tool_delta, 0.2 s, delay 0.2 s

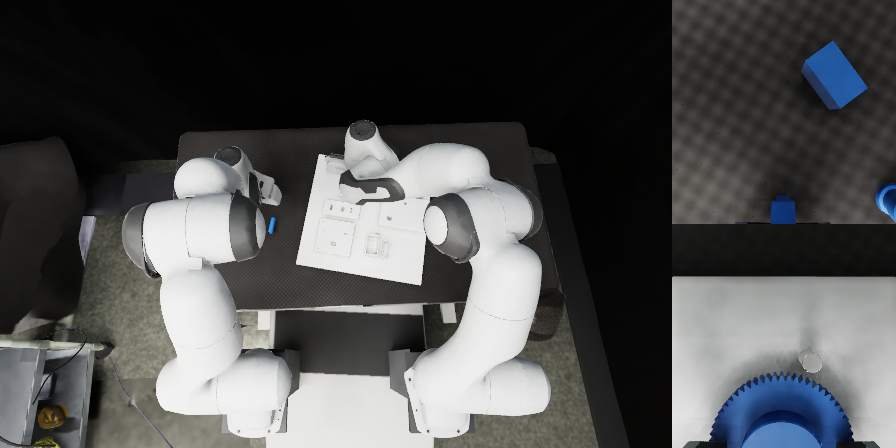R 65 1143 547, 0 100 0, 98 0 -18, 45. L -272 1150 476, 1 100 0, 98 -1 -21, 9. Camera 1173, 0 95 32, 100 0 0

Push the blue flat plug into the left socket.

R503500495500501500499 L500499500501500500491
